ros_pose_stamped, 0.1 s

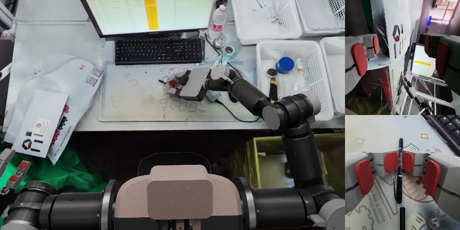R 534 20 17, 32 59 -74, 88 -48 -1, 9. L 180 646 125, 91 -26 -32, 34 2 94, 99. Camera 84 12 1121, 26 -1 -97, -2 -100 0
right_pose: {position: {x: 0.5338, y: 0.0202, z: 0.0171}, orientation: {x: -0.804, y: -0.472, z: -0.309, w: 0.187}}
right_gripper: {position: 0.0089}
left_pose: {position: {x: 0.1800, y: 0.6462, z: 0.1250}, orientation: {x: 0.622, y: 0.522, z: 0.324, w: 0.485}}
left_gripper: {position: 0.0985}

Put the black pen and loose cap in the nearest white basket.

right_pose: {position: {x: 0.5332, y: 0.0203, z: 0.0176}, orientation: {x: -0.803, y: -0.475, z: -0.308, w: 0.186}}
right_gripper: {position: 0.0070}
left_gripper: {position: 0.0961}
